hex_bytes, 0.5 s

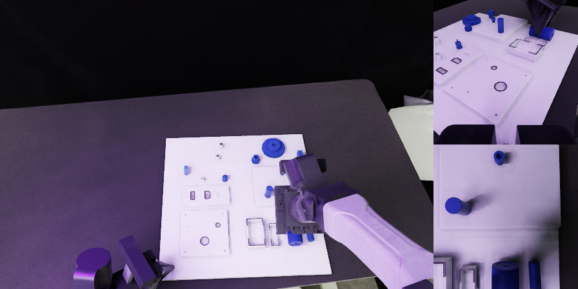R 176 774 298, -1 93 37, 100 0 2, 57. L -108 798 218, 75 39 53, 58 2 -82, 0. Camera 814, 0 82 57, 100 0 0

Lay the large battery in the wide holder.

7FC8018147F77F88013DE7F98008047FA7F77EEFFF
